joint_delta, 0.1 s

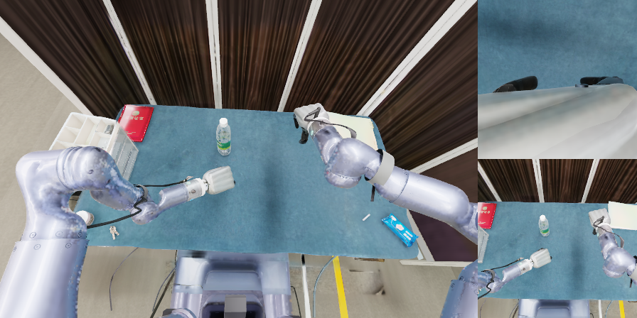R joints 61 -68 51 -95 31 59 -117, 533 -180 278, -1 3 -100, 99 14 -1, 55, tips -3 88 122, -14 133 142, -18 79 85, -37 77 79, -49 76 65. L joints -86 -84 26 -94 58 59 40, 395 82 97, 0 0 -100, 47 -88 -1, 40, tips 13 89 118, 32 124 142, 28 79 84, 40 80 69, 58 77 63. Camera 150 15 794, 46 0 -89, 8 -100 4

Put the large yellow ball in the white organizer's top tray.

R500500500500500500500505t500500500i500500500m500500500 L522584511391442546537460t500500500i500500500
